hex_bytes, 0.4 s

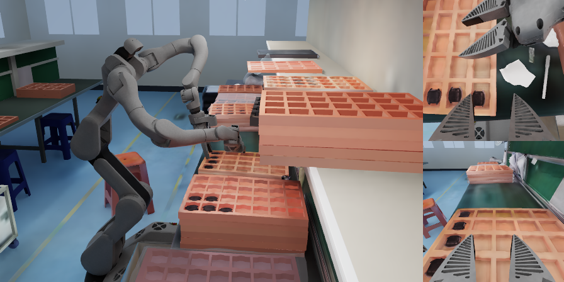R 134 763 1934, 12 55 83, 99 0 -15, 79. L -14 763 1895, 28 96 -3, -15 2 -99, 81. Camera 931, 0 34 94, 100 0 0

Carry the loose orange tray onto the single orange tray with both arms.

7F98047E87EE7FB7FF4BF8118047F97FD81080D4D1
